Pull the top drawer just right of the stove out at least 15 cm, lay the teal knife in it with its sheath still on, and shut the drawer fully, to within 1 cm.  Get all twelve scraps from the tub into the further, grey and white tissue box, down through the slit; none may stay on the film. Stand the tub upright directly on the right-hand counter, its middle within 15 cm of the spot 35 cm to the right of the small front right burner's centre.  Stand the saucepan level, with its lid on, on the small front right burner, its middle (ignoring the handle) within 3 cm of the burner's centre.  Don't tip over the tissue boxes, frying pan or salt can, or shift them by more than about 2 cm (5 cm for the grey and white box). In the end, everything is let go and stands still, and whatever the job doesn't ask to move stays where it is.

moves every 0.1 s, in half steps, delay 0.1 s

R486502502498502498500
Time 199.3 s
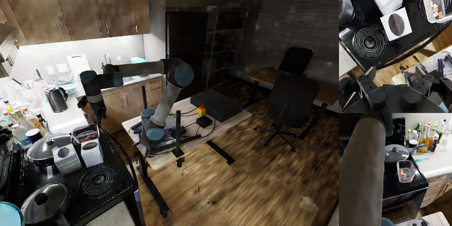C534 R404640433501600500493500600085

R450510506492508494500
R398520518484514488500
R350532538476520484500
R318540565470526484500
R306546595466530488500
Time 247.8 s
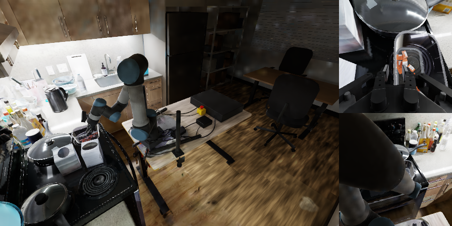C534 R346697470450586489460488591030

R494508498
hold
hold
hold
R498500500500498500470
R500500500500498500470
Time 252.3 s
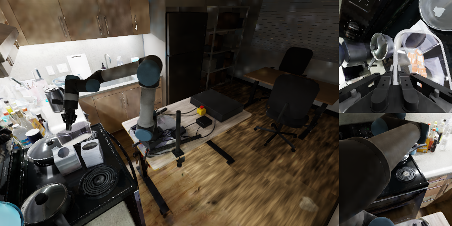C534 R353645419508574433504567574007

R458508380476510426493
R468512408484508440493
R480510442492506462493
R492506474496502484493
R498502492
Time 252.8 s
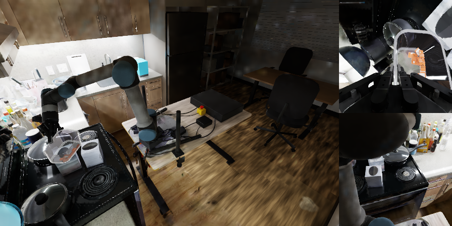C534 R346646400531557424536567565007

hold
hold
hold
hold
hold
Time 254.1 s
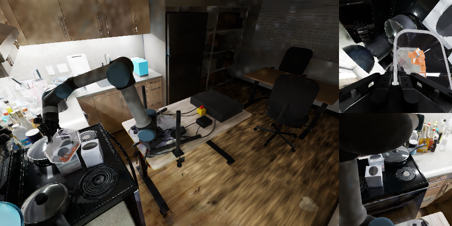C534 R344648403537546419542569558007

R480502520484500488493
R486502516490500492493
R488500512492500494493
R490500510494500496493
R490498510494500496493
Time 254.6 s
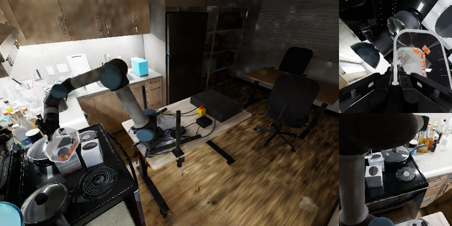C534 R341648406540535415548571552007

R490500510494502496493
R490498508496502496493
R490500508494500496493
R492500508494500496493
R492500510494500496493
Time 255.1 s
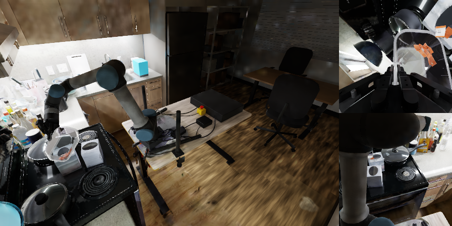C534 R339649408541530414551571549007

R492500510496500496493
R490500508496500496493
R490500508494500496493
R492500508494500496493
R492500510494500496493
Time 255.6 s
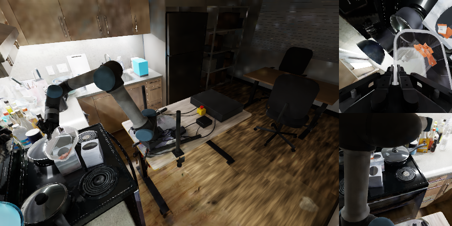C534 R338649409542525413553571546007

R492500510
R490500510496500496493
R492502508494500496493
R492502508494500496493
R492502508494502496493
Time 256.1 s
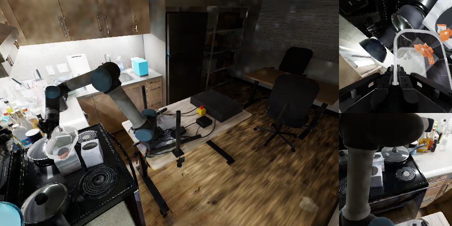C534 R337649411543520412556571543007

R492500510496500496493
R492500510494500496493
R492500510494500496493
R492502508494500496493
R492502508496500496493
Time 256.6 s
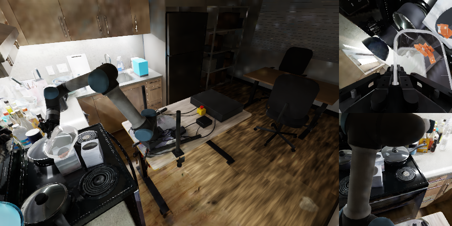C534 R335649412543514411559570540007

R490502512494500496493
R488500514494500494493
R488500514492500494493
R490500512494500496493
R490500510494500496493
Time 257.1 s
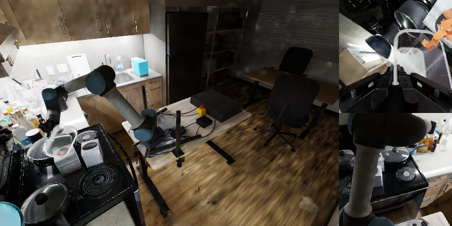C534 R333650415544508410562570536007

R490500510
R492498510496500496493
R494498510
R494498510496500498493
R494500508496500498493
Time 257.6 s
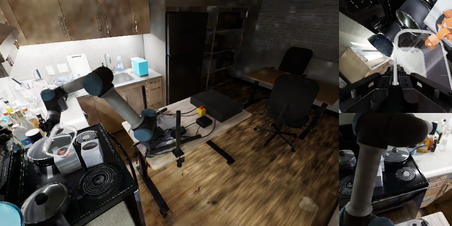C534 R332649416544504410564569534007

R494500508
R494500508
R494500508498500498493
R496500508
R496500506
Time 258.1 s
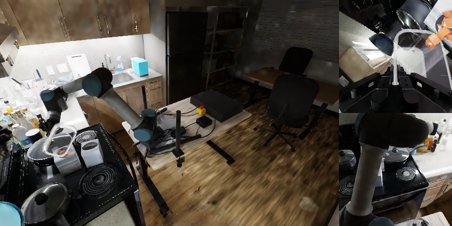C534 R331650417544501410565568533007

R496498506498500500493
R496498506
R496498506496500498493
R496500506
R494500506
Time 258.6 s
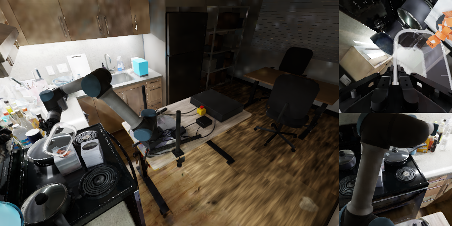C534 R330649418544499410566568531007

R496500508498500498493
R496500508
R498500506
R498500504
hold
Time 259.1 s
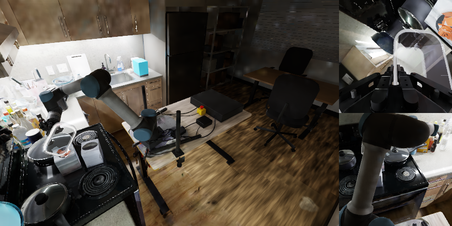C534 R329649419544498410567568531007

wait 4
R502498502500498502493
R508492510504494506493
R518486520510490512493
R528480532516486518493
R534478544524484524493
R536478554532482528493
R534478564540484532493
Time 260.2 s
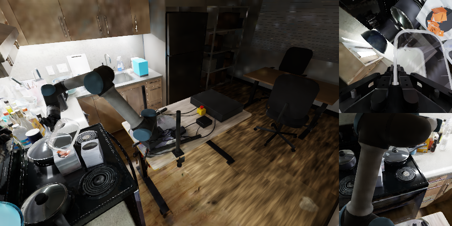C534 R335646427552518417552571548007

R526480572546486534493
R514482580552492538493
R502480588558498540493
R492474592560506542493
R484464594560512540493
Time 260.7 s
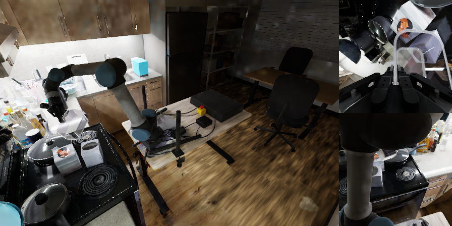C534 R337642446544564438529556578007

R478456594556518540493
R476450588550522538493
R476448580544524536493
R480450566536522530493
R486458550526518524493
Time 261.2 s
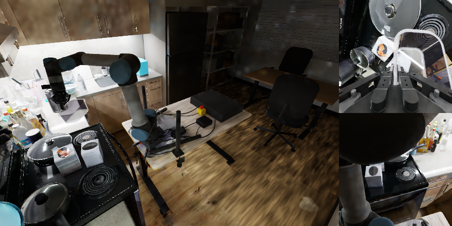C534 R331631466512593465530531590007

R494472530514512514493
R500488512506506506493
R502496502
hold
R502498498
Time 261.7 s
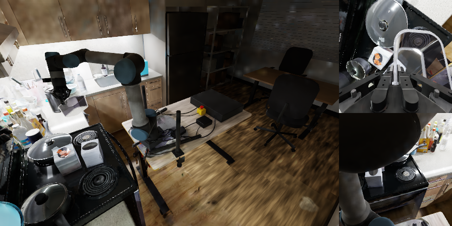C534 R330628470505595470533527591007

hold
R502498498
hold
R496504502
R478520514506502502493
R452544534512506502493
R426570552518510504493
R406592568522514504493
R390610580528518506493
R380626592532520508493
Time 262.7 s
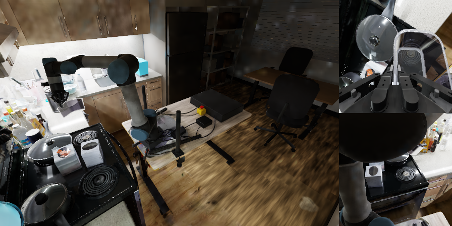C534 R313644482499599485540514591007

R376638598534522510493
R378644600536526512493
R386650600536528514493
R396648596534528516493
R410646592532528518493
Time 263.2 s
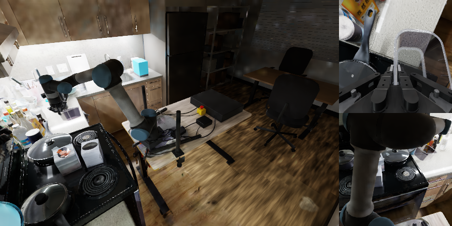C534 R285676504488598514557495582007

R424640586532530518493
R440628580530528518493
R454616568526526516493
R468600556522522516493
R478584544518520514493
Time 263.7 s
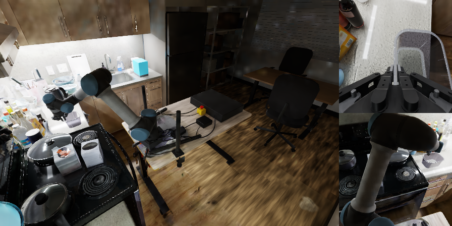C534 R272704522480590539575488565007

R488562532514514510493
R494540518508508506493
R498518506
R498508500
R500506500
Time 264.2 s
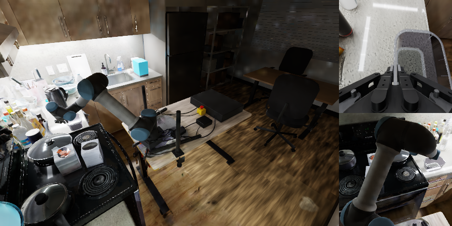C534 R270712526478586546580488559007

R500506500
R500506500
R500506498
R500504500
hold
hold
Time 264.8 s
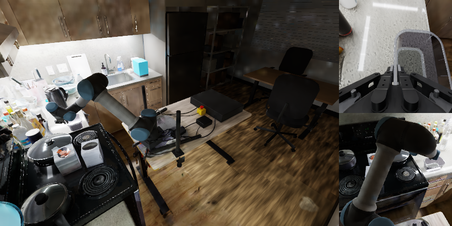C534 R270713526478586546579488559007

R500500500500500500528
R500498500500500500528
R500498500500500500540
R500498500500500500540
R502486494500500500532
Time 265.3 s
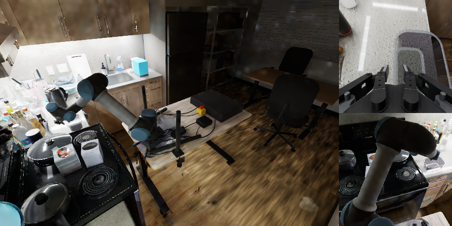C534 R270713526479586546579488559043

R506476488500500500519
R508468484500500500507
R508470484
R508470482
R508470482
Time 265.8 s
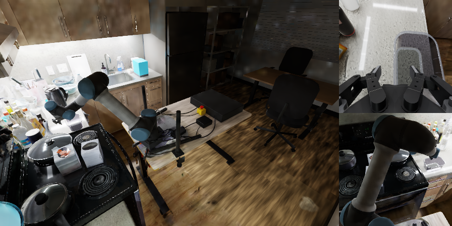C534 R271707524479586546580488559062

R508470482
R506480490
R504490494
R502498498
R502498498
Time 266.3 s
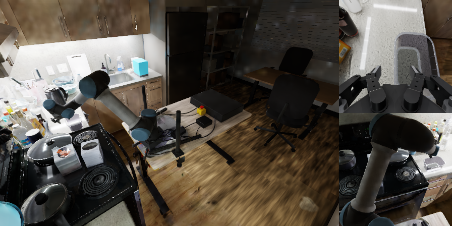C534 R272704522479586546579488559062

R502498498
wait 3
R508484462496500500500
R532448372484498502500
R575402260468498500500
R563424312474500500500
R601412288472502496500
R643408268470502492500
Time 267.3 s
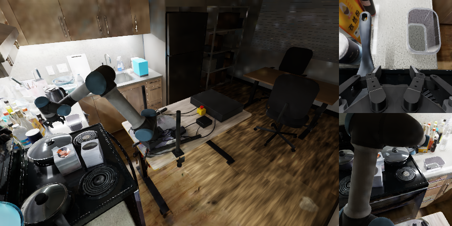C534 R284690486479593532579497561062

R625418302474500494500
R616438352480502492500
R588462404486502494500
R572466420490502494500
R516494482
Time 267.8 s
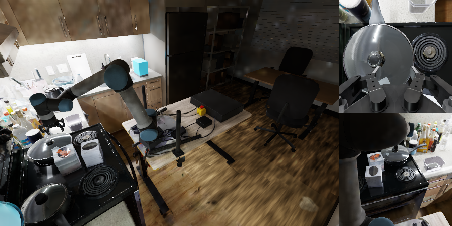C534 R311674449485598516580503560062

hold
hold
hold
R546502426488498492500
R647494302472498476500
R635494322474498478500
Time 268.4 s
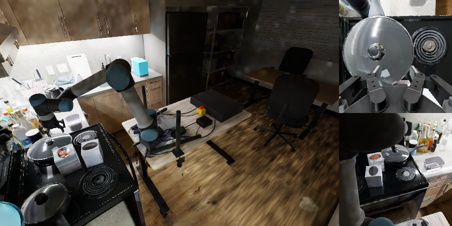C534 R321674435491599509580502560062

R632488350480498480500
R558496440492498492500
R544496456494500494500
hold
hold
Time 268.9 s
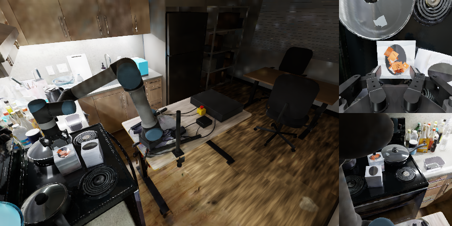C534 R337672416500600500580500560062

hold
hold
R496508508500500500460
R490516514500500500460
R486522518500500500460
R484524520500500500466
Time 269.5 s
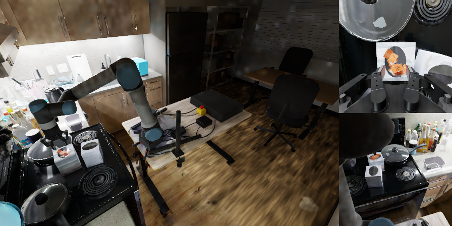C534 R336674418500600500580501560031

R484524520500498500482
R486522518500498498490
R490526514
R492530510
R492528508
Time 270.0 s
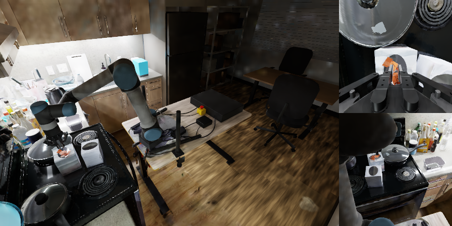C534 R333679422500600500579500561012

R496528504
R498532502
R500536502
R500536502
R500536500
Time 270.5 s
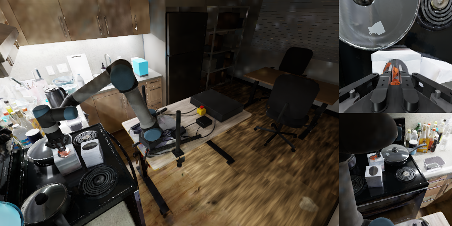C534 R333686422500600500579500561012

R500528500
R500516500
R500506500
hold
hold
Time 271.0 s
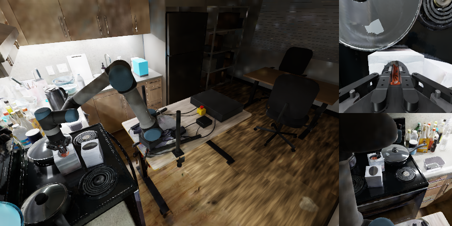C534 R333689422500600500579500561012

R500490500
R500478500
R498466500
R498464500
R498462500
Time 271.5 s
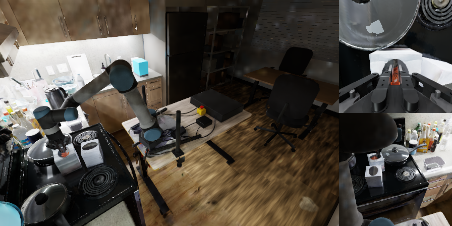C534 R333685422501600500579499561012

R498472500
R500472494500500502540
R506472488500500502540
R510466482500500502540
R510468482500500502537
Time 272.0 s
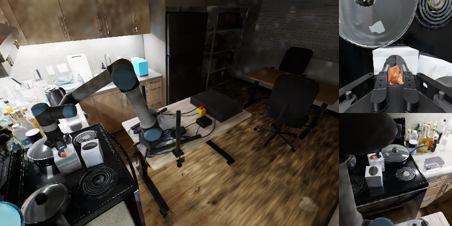C534 R335680421501600500579499561038

R510468482500500502524
R510466482500500502512
R510466482
R510468482
R506478488
